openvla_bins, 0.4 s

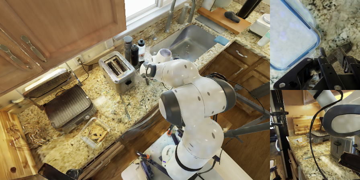R 151 -105 1038, -7 31 95, -57 77 -29, 27. Camera 938, 0 -46 -89

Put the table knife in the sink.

102 153 113 127 130 147 77
